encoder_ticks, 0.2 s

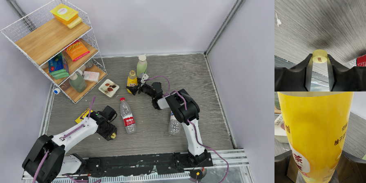R joints 26 136 65 72 -30 0, 472 21 75, 55 83 2, 83 -55 -1, 59. L joints -36 86 43 -46 2 -88, 158 141 30, -1 -3 -100, 79 -62 1, 28. Camera -1 3 922, 44 -2 -90, -5 -100 0
2339,3592,2786,2866,1703,2054,59,1635,3031,2541,1521,2068,1050,28

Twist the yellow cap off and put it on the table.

2348,3624,2807,2865,1698,2053,20,1629,3049,2524,1544,2050,1044,0
